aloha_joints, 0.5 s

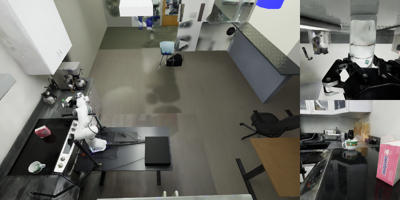R joints -69 73 6 -55 83 104 -127, 547 -620 105, 95 26 -16, -27 96 0, 66. Camera -718 854 1877, -1 -66 -75, -100 1 0
[-1.197, 1.271, 0.097, -0.955, 1.454, 1.819, -2.221, 0.74]

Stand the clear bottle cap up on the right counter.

[-1.193, 1.256, 0.094, -0.976, 1.450, 1.829, -2.221, 0.99]
